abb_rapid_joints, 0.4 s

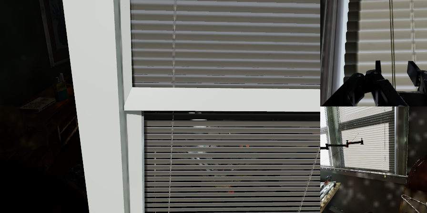R joints 38 -8 -6 -85 31 129 -37, 513 402 831, 44 74 -50, -86 51 0, 46. Camera 817 939 841, -47 -81 -36, -86 50 0
MoveAbsJ [38.0,-8.2,-6.4,-85.1,30.7,128.8,-37.0], vmax, fine, tool0;
g_MoveTo 46.3;

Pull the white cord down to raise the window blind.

MoveAbsJ [38.2,-6.7,-7.2,-82.1,31.4,127.0,-37.4], vmax, fine, tool0;
g_MoveTo 46.0;
